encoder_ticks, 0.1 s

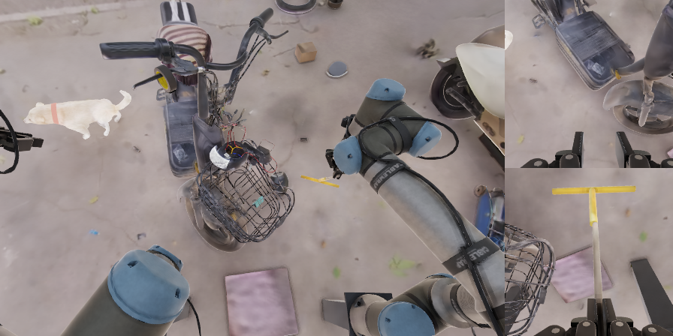R joints -64 -91 -101 -89 105 39, 424 -247 713, -27 12 -96, -26 -97 -5, 8. L joints -31 -71 -91 -103 65 80, 394 560 942, 42 -17 -89, -37 -93 0, 32. Camera 77 21 1467, 43 1 -90, 2 -100 0
1319,1008,895,1037,3238,2493,8,1701,1238,1017,874,2787,2956,32

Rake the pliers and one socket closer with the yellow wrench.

1290,859,1009,1111,3210,2431,0,1701,1238,1017,874,2787,2956,31
